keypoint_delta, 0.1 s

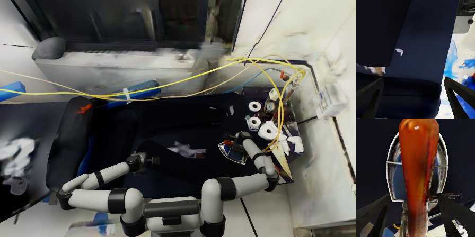R 352 1284 541, 0 100 -2, 36 2 93, 71. L -240 1207 381, 0 100 -2, 8 -2 -100, 89. Camera 1386, -2 86 51, 100 2 0

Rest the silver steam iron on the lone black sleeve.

R501501502514501543482499462 L500500500500500504500500496
